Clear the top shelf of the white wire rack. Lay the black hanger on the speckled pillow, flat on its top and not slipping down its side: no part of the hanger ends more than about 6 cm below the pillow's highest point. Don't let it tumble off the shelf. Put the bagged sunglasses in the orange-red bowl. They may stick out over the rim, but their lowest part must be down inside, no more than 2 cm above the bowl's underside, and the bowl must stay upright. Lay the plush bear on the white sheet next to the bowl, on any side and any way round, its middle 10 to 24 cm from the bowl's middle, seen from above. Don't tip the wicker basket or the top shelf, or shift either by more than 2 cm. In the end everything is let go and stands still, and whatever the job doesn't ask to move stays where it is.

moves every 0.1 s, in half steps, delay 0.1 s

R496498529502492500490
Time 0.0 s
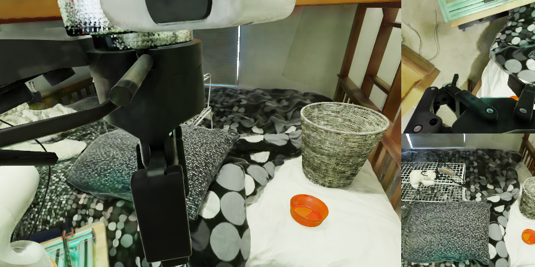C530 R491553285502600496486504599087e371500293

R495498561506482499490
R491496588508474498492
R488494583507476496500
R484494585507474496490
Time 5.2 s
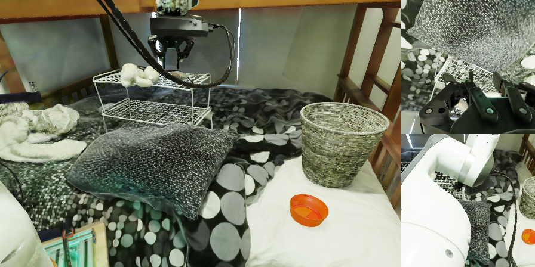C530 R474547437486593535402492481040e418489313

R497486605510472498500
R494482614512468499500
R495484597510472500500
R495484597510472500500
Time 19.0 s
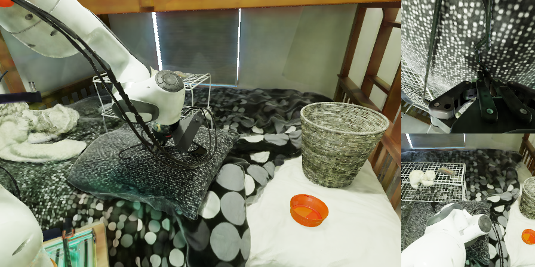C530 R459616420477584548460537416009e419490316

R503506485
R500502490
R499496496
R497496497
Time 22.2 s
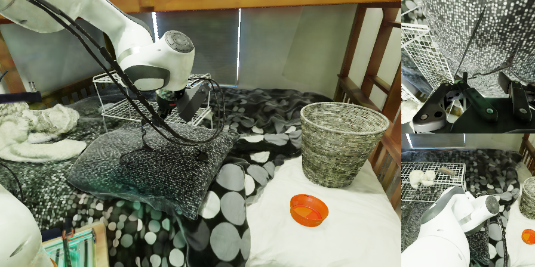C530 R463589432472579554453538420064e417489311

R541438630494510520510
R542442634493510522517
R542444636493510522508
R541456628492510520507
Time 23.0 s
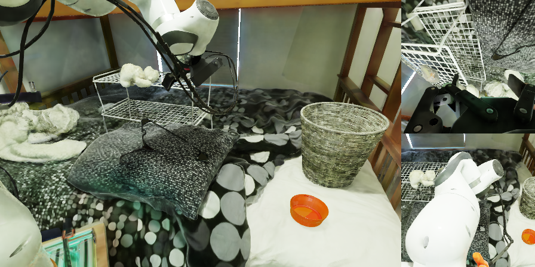C530 R472569464462572558439528426087e429495330

R526476609496508517500
R526476609496508517500
R528478610496508517500
R528480607496510517500
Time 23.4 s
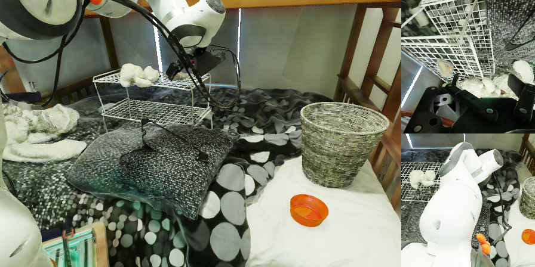C530 R474563477459569560435523428087e435500339

R523490587497508513500
R521494577497508513500
R517496568496506511500
R514494562496506511500
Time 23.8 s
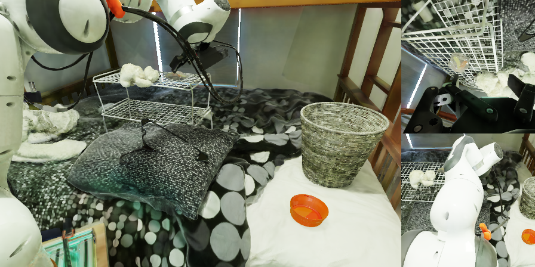C530 R477559487457566561432520430087e439506346

R512496557496506509500
R513498550496506509500
R512502544495504507500
R511504539495504507500
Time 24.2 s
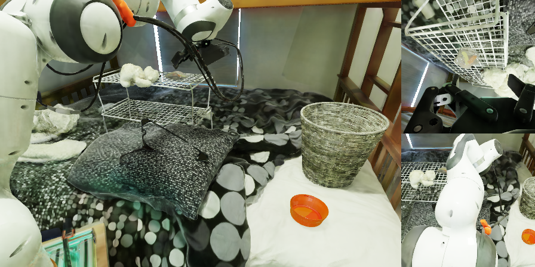C530 R478557493455565562430518431087e442510351

R510506537495504507500
R510508535495506505500
R509508533495506505500
R508510527495504505500
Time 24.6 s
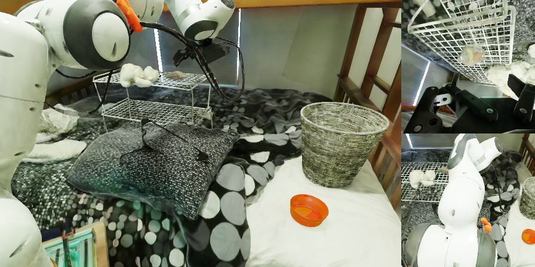C530 R479555496454563562429516431087e444513353

R505512521495504503500
R504514518495504503500
R503514514495504503500
R503514512494502501500
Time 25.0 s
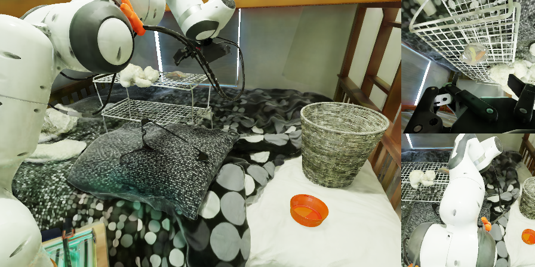C530 R479555498454563563429516432087e445515355

R503514512494502501500
R504514509
R504510507
R503506503
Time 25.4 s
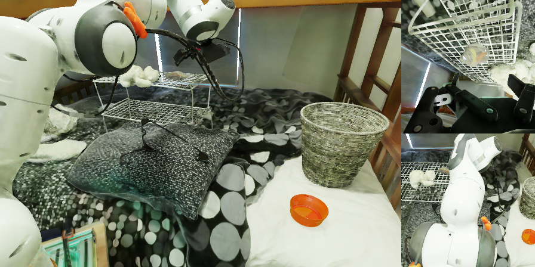C530 R479556499454564562428514432087e445516356

hold
hold
hold
hold
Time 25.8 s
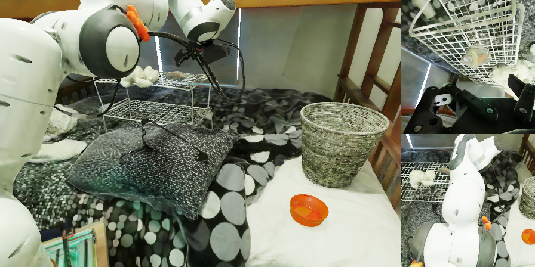C530 R480557499454564562428513432087e446517357

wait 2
R485520516
R471538535500502500500
R468546542
R463558557
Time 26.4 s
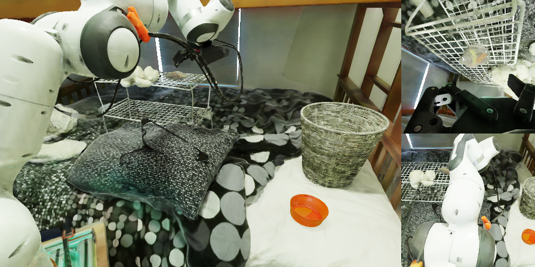C530 R477559500453564561428512431087e446518358

R464562567503506497500
R471552564503506497500
R473550565503506497500
R477548564503506497500
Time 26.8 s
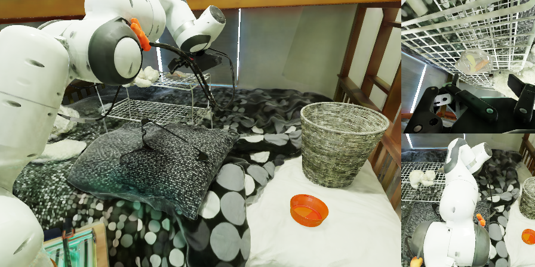C530 R471567507452564560429511431087e445522362

R482540559503506495500
R487534552503506495500
R493524543503506495500
R500516535505506497500
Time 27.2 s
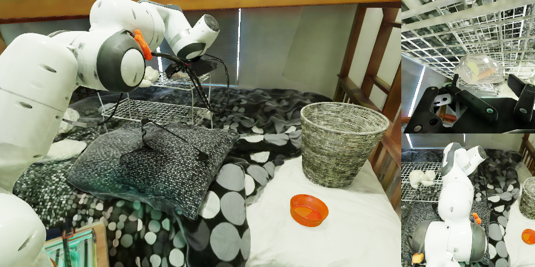C530 R467573513452564560429511431087e444527366

R504508528505506497500
R507504523503506497500
R506502519503506497460
R506502517503506497460
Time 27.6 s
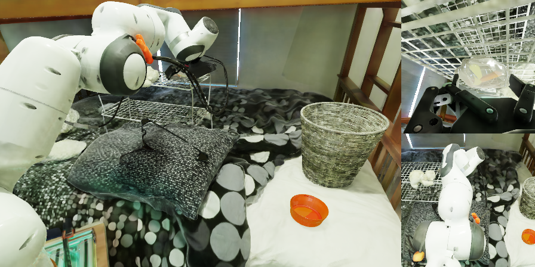C530 R466575514452564560428511431086e444529367

R503502516503506495460
R503502516503506495460
R501504514503504497460
R500504510502502498460
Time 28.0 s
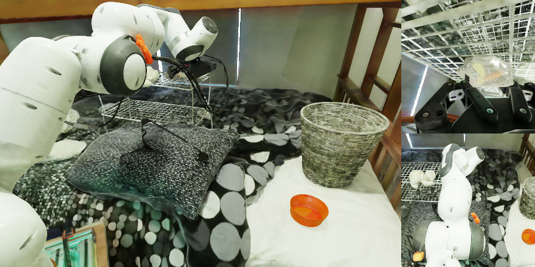C530 R467574516454564562427513432047e444529367

R503504503500502498460
R504502501500500500467
R504500499500500500474
R504500499500500500474
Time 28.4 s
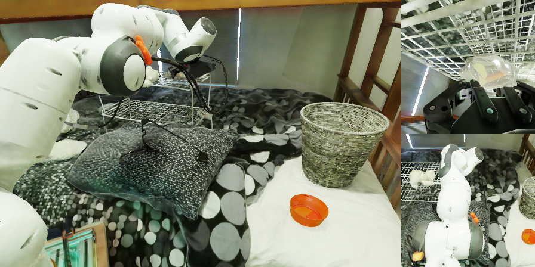C530 R466575517455564562427514433026e443529368

R503500497500500500474
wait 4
R501472496
R502442491
R508408472
R514386450
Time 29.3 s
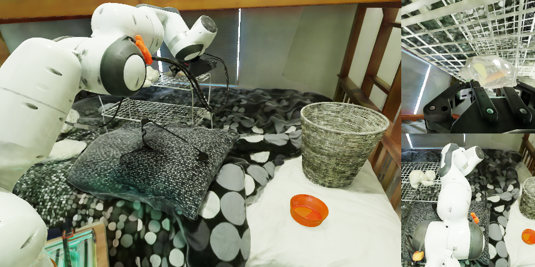C530 R468571517456563564426515434026e444529367

R509410447
R502442454494496501490
R495478466494496501490
R487502476492496502490
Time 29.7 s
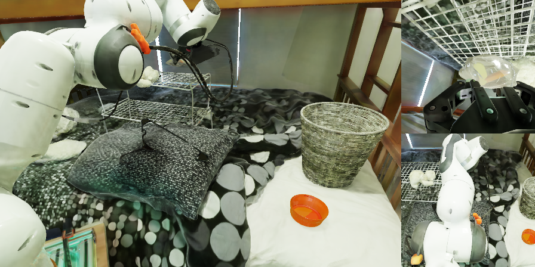C530 R471558514457562565426516435026e444525364

R485508479492496502490
R485506479494496501490
R488500482
R493496485
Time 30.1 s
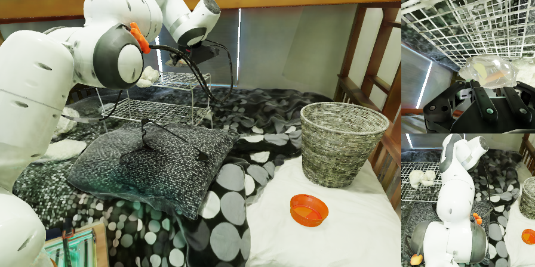C530 R470559512456563563426514434026e444524364

R495494489
R498494492
R501498496
hold
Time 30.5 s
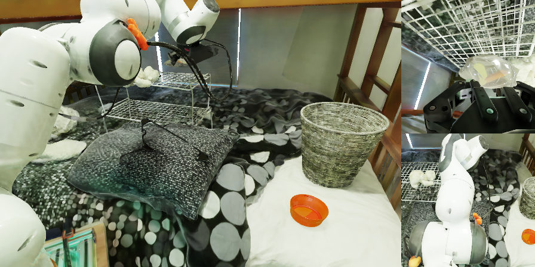C530 R469558511455564562427514433026e443523363

hold
hold
hold
R499500504
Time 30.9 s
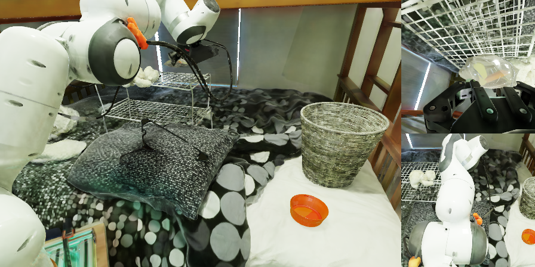C530 R469559510455564562427513433026e443522362

R499500504
R499500504
R499500504
R499500504
R518500480498506500490
R538502457494512499490
R555502433492518500490
R548498440491518498490
R550498432491520498490
R552500427489524498490
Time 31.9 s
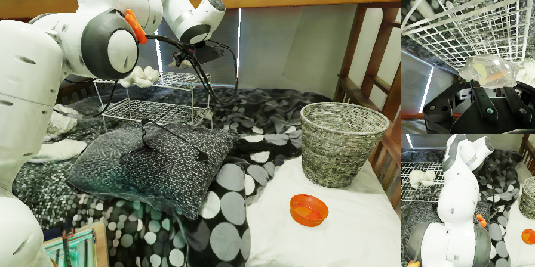C530 R475559504458566562424511436026e444518358

R556504420487528497490
R545504435489524498490
R546502430489524498490
R550502428489526498490
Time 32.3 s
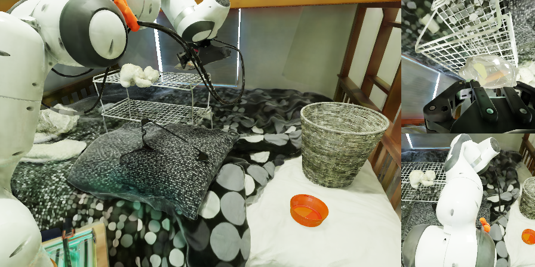C530 R483559494463569562419509442026e443511352

R560504419487528499490
R549502434489524498490
R550502432489524498490
R552504429489526498490
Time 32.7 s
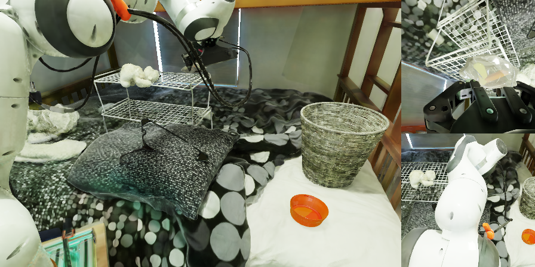C530 R490560485469572561414506449026e441506346

R558506422489528498490
R546502439491524498490
R549504436491524498490
R551508433491526498490
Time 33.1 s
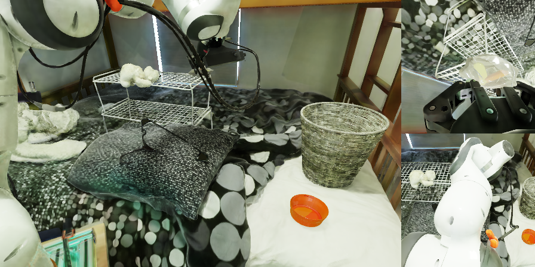C530 R497561475474576560410504456026e440503341

R559512425489528498490
R564518418489530498490
R565518416489530498490
R564520418489530498490
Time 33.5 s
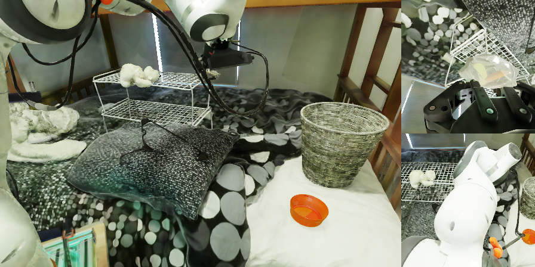C530 R505564465480579558406502465026e439500337

R560524419489528498490
R560526421489528498490
R559528424489528498490
R559532425491528496490
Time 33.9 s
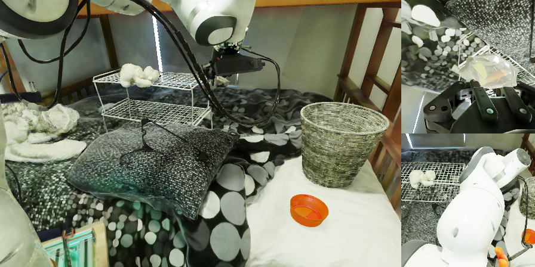C530 R513568453486582555403501475026e438498333

R560534427491528496490
R558536428491528496490
R558538428491528498490
R558540428491528498490
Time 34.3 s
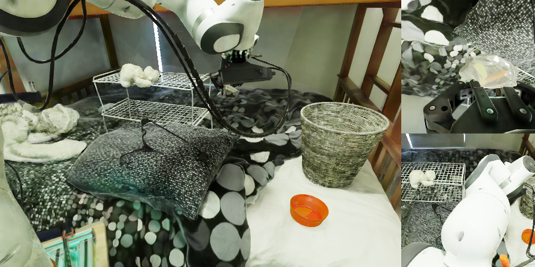C530 R522574443492586551401500485026e438497331

R558542428491526498490
R558544430491526496490
R559546432491526496490
R557546434491526496490
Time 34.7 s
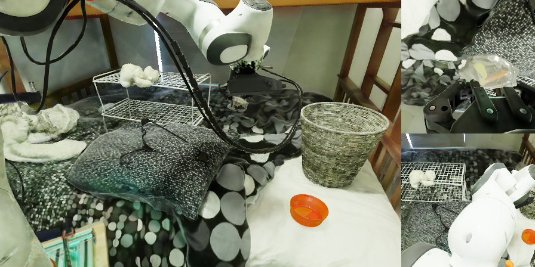C530 R529582432497588547400500494026e439497329

R543532454495520497490
R545536455495520497490
R549542454495522495490
R558552446493524495490
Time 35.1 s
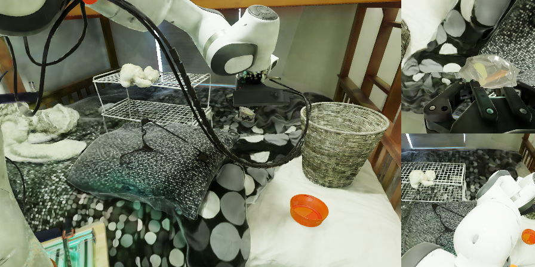C530 R534588424501590544400500502026e440497329

R550542458493520495490
R552546458493520495490
R556548457493522495490
R563554449493524495490
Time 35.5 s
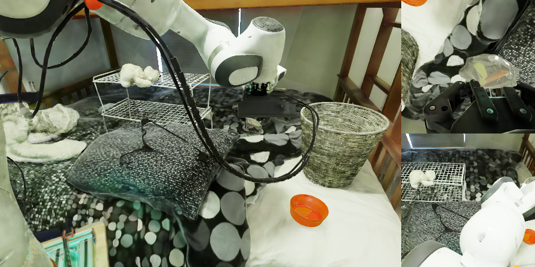C530 R539595416504591540400500509026e442498329

R553544460495520495490
R554546455493520495490
R556548455493520495490
R562554447492522493490
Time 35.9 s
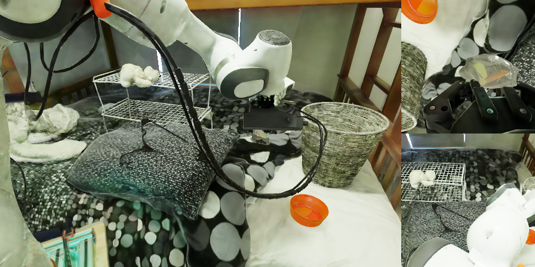C530 R545603409507593537401501516026e444500330

R555544459493520495490
R556546455493520495490
R558548455493520495490
R561550452492522493490
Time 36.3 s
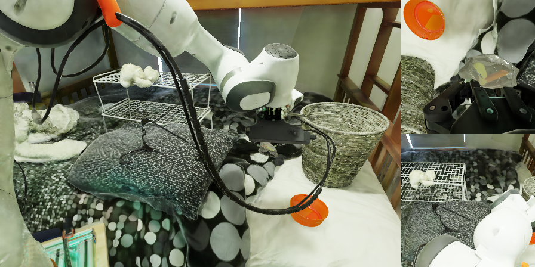C530 R550610402509594533402502522026e447502331

R556544459492520493490
R553540462492518493490
R548534469495516495490
R545528474495516495490
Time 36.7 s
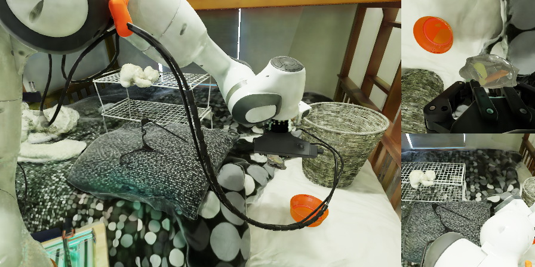C530 R555617395511595529404503528026e450504333

R544522478497514495490
R543518482496514493490
R542514487496512493490
R541512489497512495490
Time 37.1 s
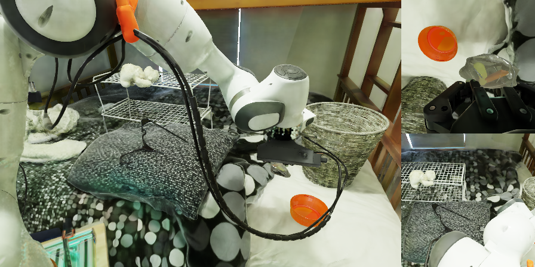C530 R557621391512596526405504531026e452505333

R539510489497510495490
R541510489499510494490
R541510489499510494490
R538506494499510494490
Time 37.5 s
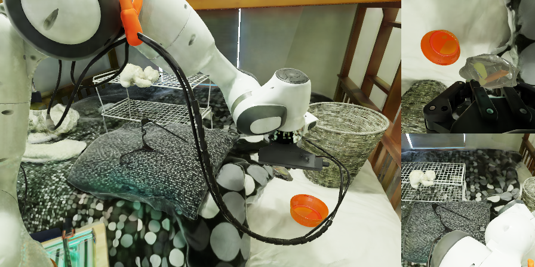C530 R559623389513596525406504533026e453506334

R534502499499508494490
R531498503499508494490
R529498504499508494490
R529498504499508494490
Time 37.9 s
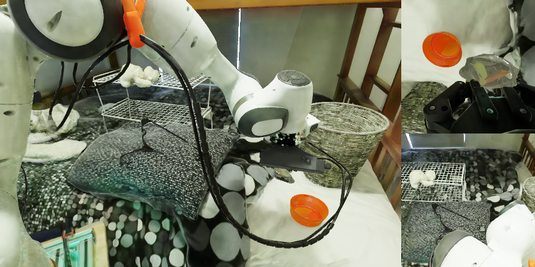C530 R560624388513596525406504534026e454507334

R529498502499508494490
R525498503499506494490
R517500502
R509500502
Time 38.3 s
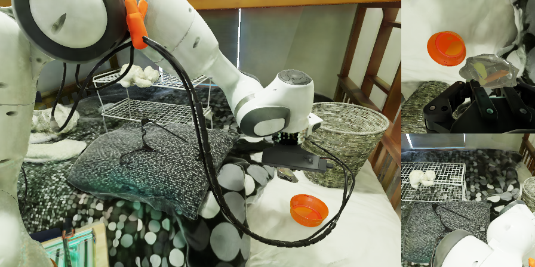C530 R563624388516596524407506537026e455507334

hold
hold
hold
hold
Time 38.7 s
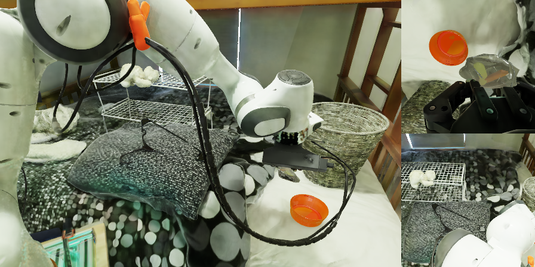C530 R564624389517596524407507537026e455508335

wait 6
R518518488
R538536477498500502490
R555552471497498503490
R571566468495498503490
R577572471495496505490
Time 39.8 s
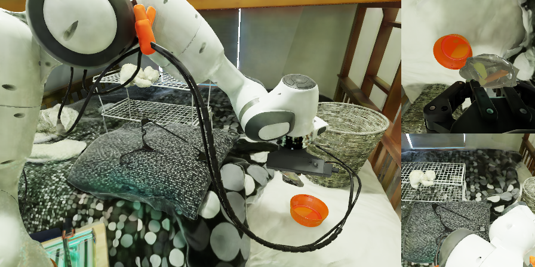C530 R567627385517596522408507538026e458510336

R572570476497496505490
R562576484497494507490
R549576491499494506490
R533562501502494508490
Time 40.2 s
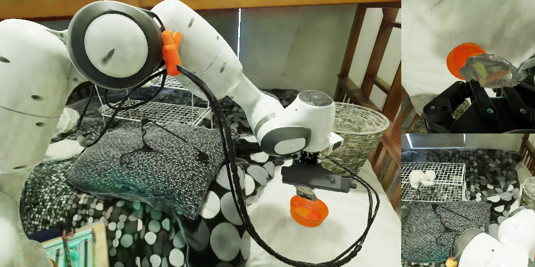C530 R577637379517597518408509539026e466518338

R520558508504494507490
R511552512505494505490
R507546513505494505490
R505542511505496505490
